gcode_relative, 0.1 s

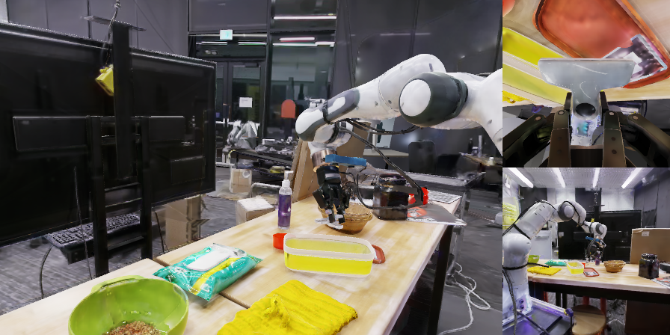R 557 -138 104, -52 23 -82, -19 -97 -15, 31. Camera -21 611 420, 80 -58 -18, -58 -81 3

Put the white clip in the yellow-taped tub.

G91 G1 X-2.4 Y14.6 Z0.6 A-1.4 B-0.9 C-3.4 S0.0
